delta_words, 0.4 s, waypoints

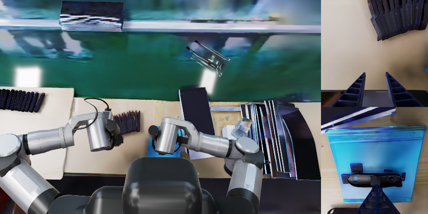R 12 1218 220, 1 100 9, -13 10 -99, 0. L -205 1172 208, 0 100 8, 100 0 -1, 37. Camera 1268, 0 95 30, 100 0 0

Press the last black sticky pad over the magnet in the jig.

R right 2 down 9 away 2 tipaway 0 L right 0 tipaway 0 open 1
